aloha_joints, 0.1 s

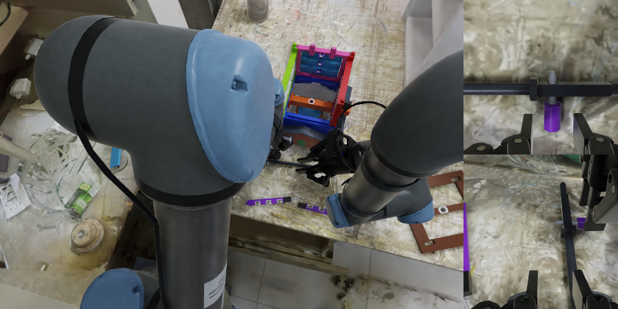R joints -66 -140 -131 26 135 -58, 420 -11 59, -2 76 -65, 100 3 0, 27. L joints -94 -123 -126 -21 89 173, 464 90 34, 0 -1 -100, -3 100 -1, 32. Camera 91 7 885, 36 21 -91, 23 -96 -13
[-1.648, -2.151, -2.192, -0.368, 1.561, 3.016, 0.37, -1.150, -2.450, -2.292, 0.455, 2.355, -1.009, 0.31]

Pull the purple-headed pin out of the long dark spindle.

[-1.647, -2.164, -2.192, -0.355, 1.561, 3.016, 0.37, -1.150, -2.450, -2.292, 0.455, 2.355, -1.009, 0.30]
